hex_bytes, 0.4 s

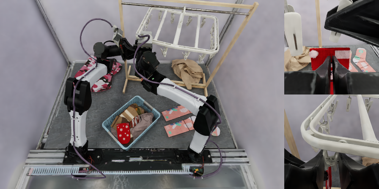R 22 455 619, 7 -21 97, 100 -1 -7, 21. L 1 516 626, 97 -23 -5, -5 -2 -100, 1. Camera 891, 2 82 57, 100 -2 0

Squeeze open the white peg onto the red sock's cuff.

7FD8037FF8117F6801D078008017FB800800800FE5
